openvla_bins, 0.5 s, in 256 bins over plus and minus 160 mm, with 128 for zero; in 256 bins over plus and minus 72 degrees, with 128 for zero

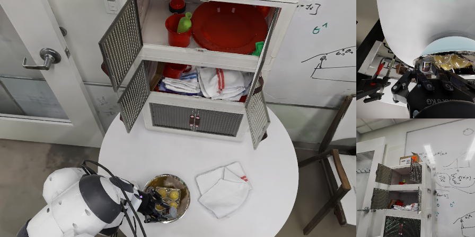R -46 372 1209, 75 47 46, 8 -76 64, 45. Camera 1315, 0 -50 -87

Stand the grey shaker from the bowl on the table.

128 128 128 128 129 128 1
